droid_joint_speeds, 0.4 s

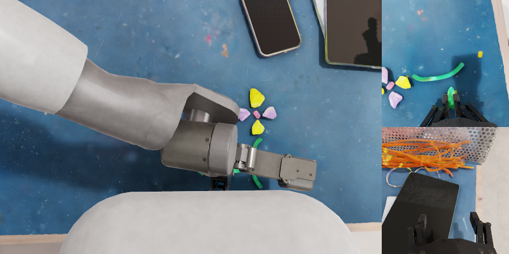R joints -5 16 23 -115 -9 54 48, 474 -324 112, 79 23 -57, 27 -96 -1, 72. L joints -99 11 123 -122 -98 47 15, 191 -15 14, -3 -17 -98, -99 16 0, 8. Camera 125 10 858, 15 5 -99, 2 -100 -4

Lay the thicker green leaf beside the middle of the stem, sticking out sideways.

[0.00, 0.00, 0.00, 0.00, 0.00, 0.00, 0.00, 0.00, -0.03, 0.01, -0.02, -0.02, -0.03, 0.02, -0.01, 0.97]
